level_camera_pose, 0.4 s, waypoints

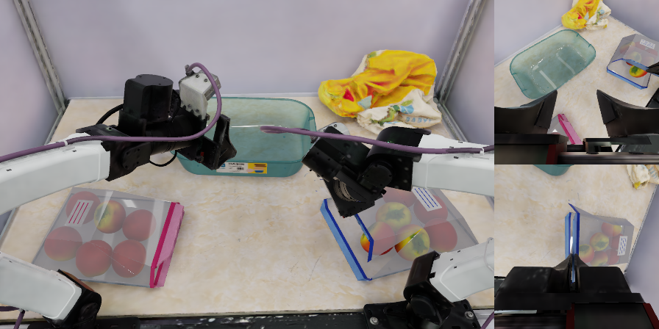R 192 608 526, 3 74 67, 91 -30 29, 6. L -64 536 626, 63 37 69, 74 -1 -67, 86. Camera 750, 0 69 72, 100 0 0
R548652381503574567591470529006 L484634406563537569574499433086

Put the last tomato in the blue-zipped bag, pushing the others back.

R557657382524567570585451518035 L484632408564536569573499432087
